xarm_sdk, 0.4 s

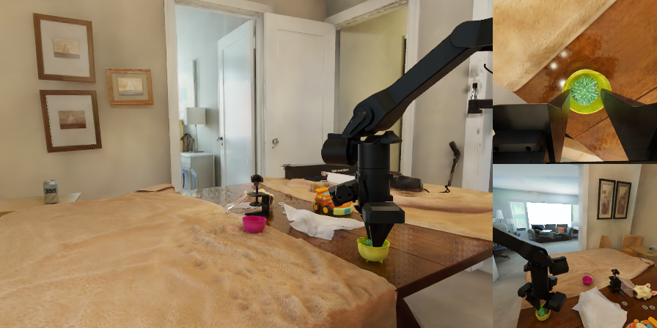R 282 -71 38, -2 0 -100, 46 -89 -1, 39. Camera 112 556 260, 61 -79 -11, -79 -61 -2
arm.set_servo_cartesian([282.3, -70.8, 37.6, -179.5, 1.3, 27.2])
arm.set_gripper_position(389)

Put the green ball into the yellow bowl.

arm.set_servo_cartesian([284.8, -71.7, 57.7, -179.8, 1.0, 26.7])
arm.set_gripper_position(387)
